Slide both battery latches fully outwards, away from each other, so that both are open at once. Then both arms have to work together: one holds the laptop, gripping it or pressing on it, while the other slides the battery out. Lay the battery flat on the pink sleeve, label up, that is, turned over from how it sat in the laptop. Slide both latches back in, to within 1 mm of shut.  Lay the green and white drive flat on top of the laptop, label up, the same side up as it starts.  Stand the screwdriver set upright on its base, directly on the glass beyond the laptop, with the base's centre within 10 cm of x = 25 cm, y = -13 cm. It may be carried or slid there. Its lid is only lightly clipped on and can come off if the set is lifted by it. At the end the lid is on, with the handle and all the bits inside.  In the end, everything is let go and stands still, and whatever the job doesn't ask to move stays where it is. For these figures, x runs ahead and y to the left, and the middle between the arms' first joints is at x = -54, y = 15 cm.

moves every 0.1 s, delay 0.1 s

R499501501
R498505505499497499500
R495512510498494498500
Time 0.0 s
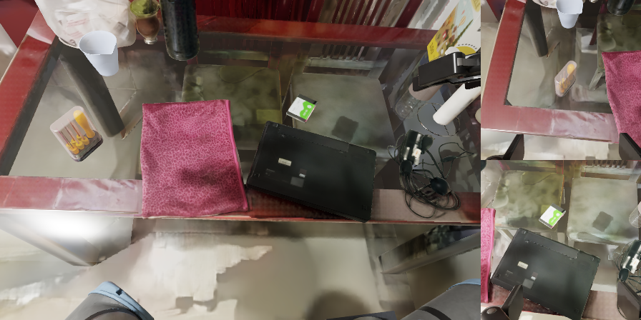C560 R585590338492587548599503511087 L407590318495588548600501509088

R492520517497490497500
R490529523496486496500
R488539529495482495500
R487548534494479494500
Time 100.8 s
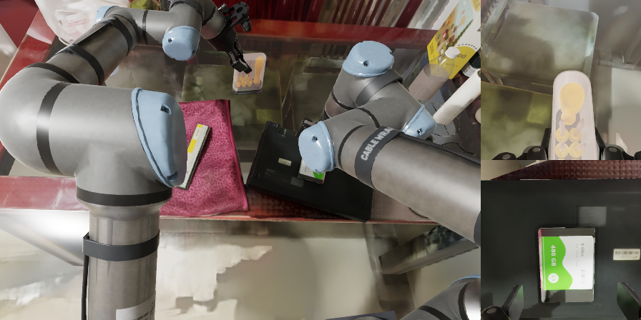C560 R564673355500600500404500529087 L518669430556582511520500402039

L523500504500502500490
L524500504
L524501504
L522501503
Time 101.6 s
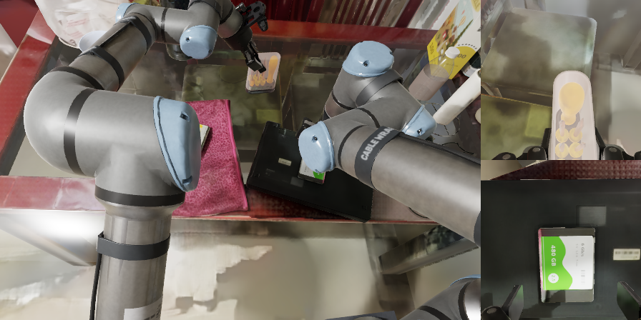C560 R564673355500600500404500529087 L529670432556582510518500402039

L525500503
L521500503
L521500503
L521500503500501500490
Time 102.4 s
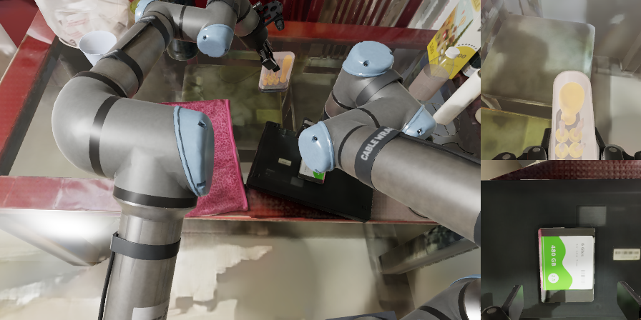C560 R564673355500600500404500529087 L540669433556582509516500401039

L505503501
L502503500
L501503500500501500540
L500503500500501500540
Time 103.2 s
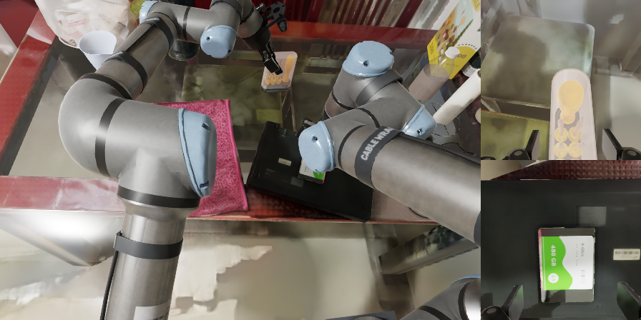C560 R564673355500600500404500529087 L541671433556582508515500401077

L497494500500500500511
L495490499500500500508
L492485499
L490479499
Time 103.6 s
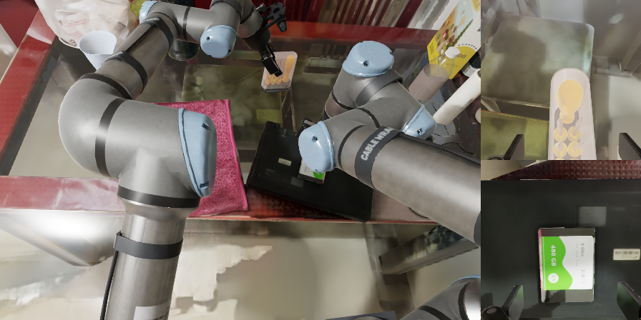C560 R564673355500600500404500529087 L541670433556582508515499401087

L489477499
L489477499
L488477499
L488477499
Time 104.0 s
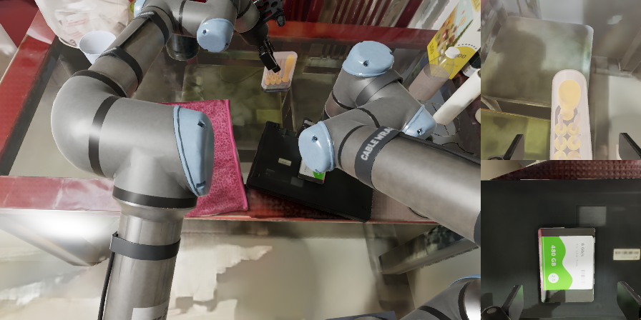C560 R564673355500600500404500529087 L538666433556582508515500401087

L488477499
L488477499
L488476498
L488476498
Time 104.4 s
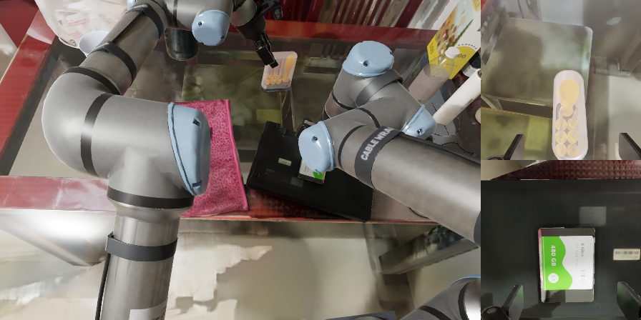C560 R564673355500600500404500529087 L536661432556582508515500401087

L488476498
L488477499
L489479499
L490481499
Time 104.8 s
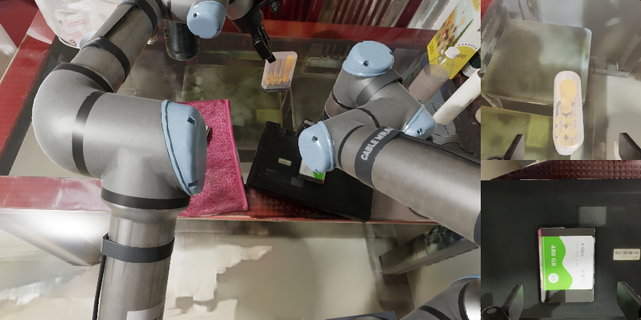C560 R564673355500600500404500529087 L533656432556582508515499401087

L493484500
L495488500
L497491500
L498493500
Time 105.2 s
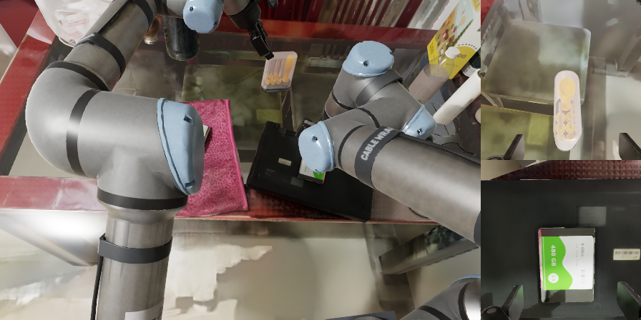C560 R564673355500600500404500529087 L532654432556582508515499401087

L498494500
L498495500
L499496500
L499498500
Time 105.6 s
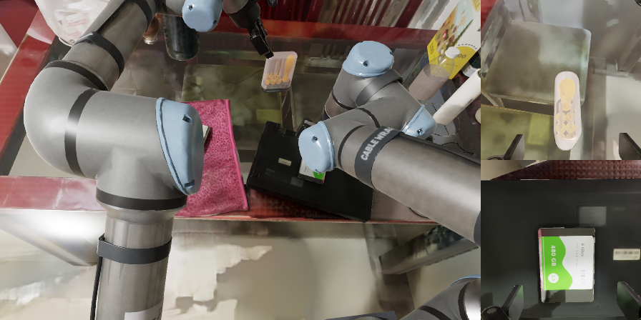C560 R564673355500600500404500529087 L531653432556582508515500401087

hold
hold
hold
hold
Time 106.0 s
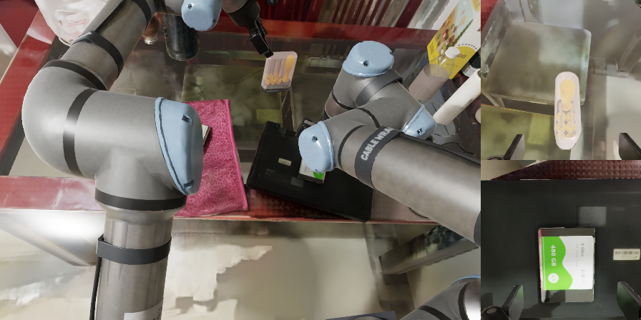C560 R564673355500600500404500529087 L531652432556582508515500401087

hold
hold
hold
hold
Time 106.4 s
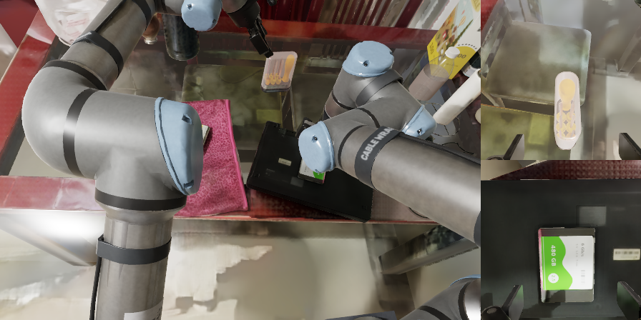C560 R564673355500600500404500529087 L531652432556582508515500401087

hold
hold
hold
hold
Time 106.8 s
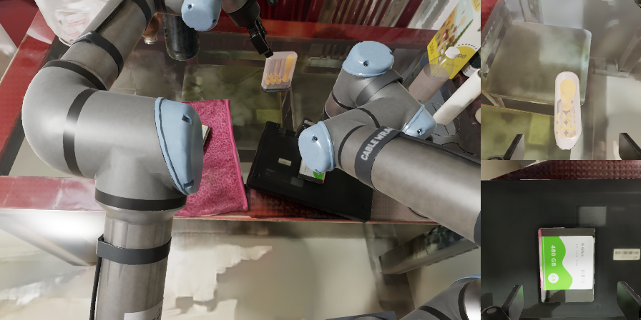C560 R564673355500600500404500529087 L531652432556582508515500401087

hold
hold
hold
hold
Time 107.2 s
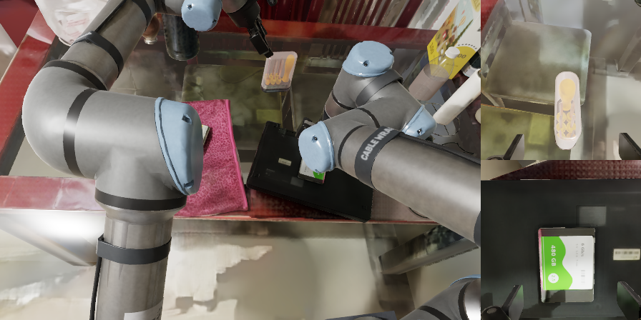C560 R564673355500600500404500529087 L531652432556582508515500401087

done
